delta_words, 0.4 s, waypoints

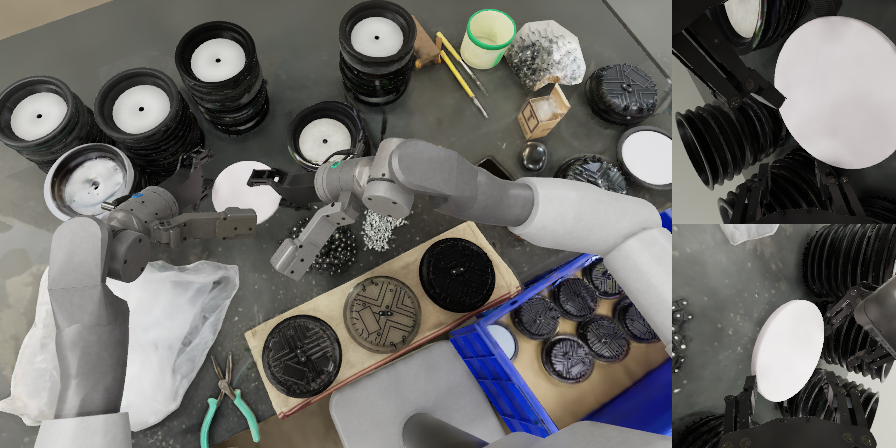R -112 640 273, -70 68 23, -64 -74 22, 63. L -217 642 314, 20 67 71, -19 74 -64, 44. Camera 790, -1 95 32, 100 1 0

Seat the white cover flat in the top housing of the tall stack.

R right 17 up 4 away 12 tipaway 1 close 1 L right 25 up 2 away 12 cw 1
